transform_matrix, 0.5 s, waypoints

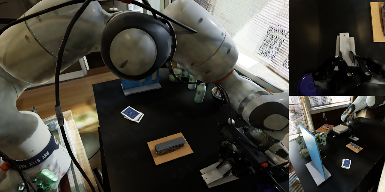R 534 -313 29, -45 7 -89, 18 98 -1, 31. Camera 160 -400 626, 37 66 -65, 86 -51 -2
matrix: -0.876 0.178 -0.448 0.534 0.164 0.984 0.068 -0.313 0.453 -0.014 -0.891 0.029; gripper: 0.031

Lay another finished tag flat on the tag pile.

matrix: -0.881 0.179 -0.438 0.537 0.161 0.984 0.079 -0.311 0.445 -0.001 -0.895 0.028; gripper: 0.000
